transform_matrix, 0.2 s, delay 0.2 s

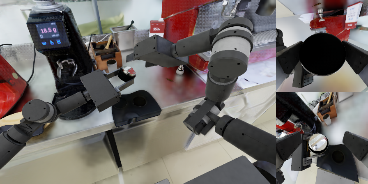R 554 -181 206, 74 40 -54, 12 -87 -49, 86. L 565 -128 143, 25 -96 9, 96 26 14, 70. Base. Head -20 44. Camera 143 -28 468, 68 -24 -69, -34 -94 0
right matrix: 0.667 0.117 0.736 0.554 -0.294 -0.866 0.405 -0.181 0.685 -0.486 -0.543 0.206; gripper: 0.086
left matrix: 0.158 0.956 0.248 0.565 -0.055 0.260 -0.964 -0.128 -0.986 0.138 0.094 0.143; gripper: 0.070
base: 0.000 0.000 0.000
head: -0.344 0.767

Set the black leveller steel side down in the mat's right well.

right matrix: 0.666 0.118 0.736 0.555 -0.294 -0.866 0.405 -0.181 0.685 -0.486 -0.542 0.206
left matrix: 0.188 0.953 0.239 0.563 -0.041 0.251 -0.967 -0.130 -0.981 0.172 0.086 0.142; gripper: 0.056
head: -0.342 0.765
